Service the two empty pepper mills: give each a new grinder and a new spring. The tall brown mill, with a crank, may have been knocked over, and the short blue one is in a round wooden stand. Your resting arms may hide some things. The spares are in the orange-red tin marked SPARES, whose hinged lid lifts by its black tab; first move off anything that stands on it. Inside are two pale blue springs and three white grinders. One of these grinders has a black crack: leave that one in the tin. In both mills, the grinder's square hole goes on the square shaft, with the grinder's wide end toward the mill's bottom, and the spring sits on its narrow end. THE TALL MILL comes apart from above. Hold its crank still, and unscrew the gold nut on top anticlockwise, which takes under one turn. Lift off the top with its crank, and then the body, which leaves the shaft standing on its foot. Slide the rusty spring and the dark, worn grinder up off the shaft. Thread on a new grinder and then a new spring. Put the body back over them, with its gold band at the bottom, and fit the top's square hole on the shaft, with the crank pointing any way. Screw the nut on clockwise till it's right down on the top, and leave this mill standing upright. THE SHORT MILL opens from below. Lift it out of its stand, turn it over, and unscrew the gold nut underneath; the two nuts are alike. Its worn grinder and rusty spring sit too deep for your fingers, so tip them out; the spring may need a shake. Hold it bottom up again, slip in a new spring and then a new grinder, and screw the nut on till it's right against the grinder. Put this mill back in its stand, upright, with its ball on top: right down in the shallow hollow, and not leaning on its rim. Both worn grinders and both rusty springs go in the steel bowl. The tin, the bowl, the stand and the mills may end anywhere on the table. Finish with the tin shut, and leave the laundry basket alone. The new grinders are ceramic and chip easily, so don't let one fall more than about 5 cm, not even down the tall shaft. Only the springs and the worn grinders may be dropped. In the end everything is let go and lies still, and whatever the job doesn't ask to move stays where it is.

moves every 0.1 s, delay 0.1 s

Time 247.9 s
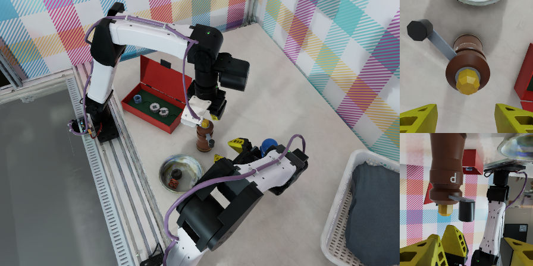C556 R517683357434533568430507429050 L506676380501600501409501541045

R498505505496500507500
R498505504497500506500
R498502502497500505500
R498500500498500503500
R498498499
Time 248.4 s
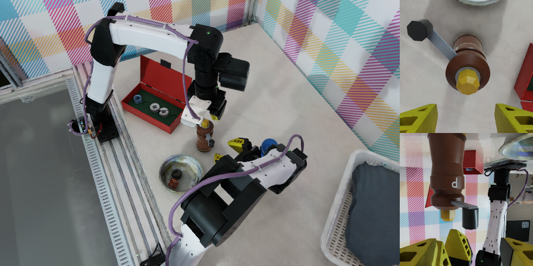C556 R517684358433532567430502429050 L506676380501600501409501541045

R498499499
R498500499
hold
hold
hold
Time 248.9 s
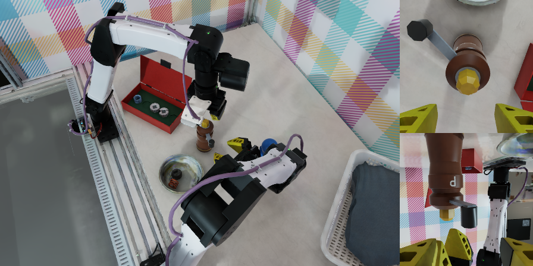C556 R516684358432531567430500429050 L506676380501600501409501541045

hold
R493503505 L500503499500507500500
R487505511 L499506499500515500500
R488505511 L499506499500514500500
R491502511503501497500 L499509499500518500500
R496498511505502496500 L499509499500521499500
R496496511506502495500 L500513499500519499500
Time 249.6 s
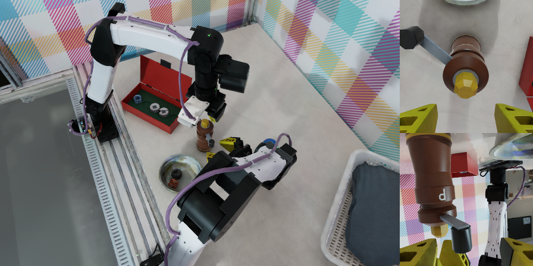C556 R511688361430531564431493428050 L505677381500600501416499554045

R496494511506501494500 L500513499499515498500
R497492510507501494500 L502509499499510497500
R499492508507501494500 L502507498499506497500
R500492507507501494500 L503504498499504496500
R500492507507501494500 L502505499499502496500
